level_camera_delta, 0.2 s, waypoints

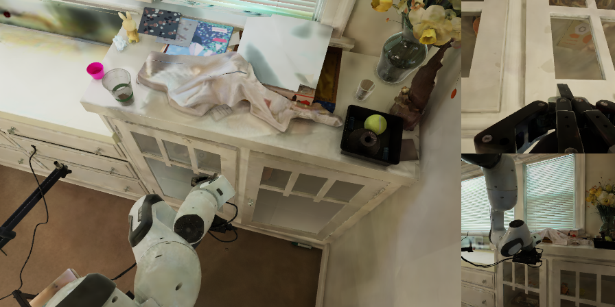R -52 969 398, 13 73 67, -98 -1 19, 0. Camera 887, 0 89 45, 100 0 0

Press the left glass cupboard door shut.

R500500500500500499540
